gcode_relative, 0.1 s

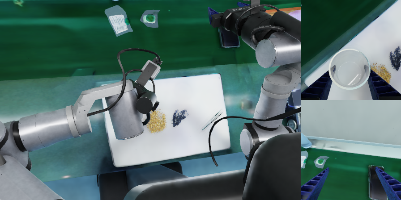R 534 -231 190, 79 11 -60, 15 -99 2, 103. L 305 40 64, 31 -36 -88, -63 -77 10, 67. Camera 167 183 852, 13 -21 -97, -12 -97 19

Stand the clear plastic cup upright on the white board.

T2 G91 G1 X1.5 Y-6.9 Z-3.6 A-3.7 B-6.4 C-0.7 S64.5
